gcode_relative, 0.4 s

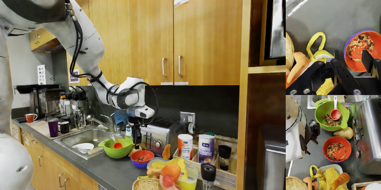R 511 -48 174, 14 9 -99, 75 64 17, 43. Camera -91 -391 489, 89 44 -9, 44 -90 -3

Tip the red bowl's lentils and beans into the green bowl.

G91 G1 X13.3 Y-2.5 Z-19.3 A1.2 B-1.5 C-10.0 S43.3
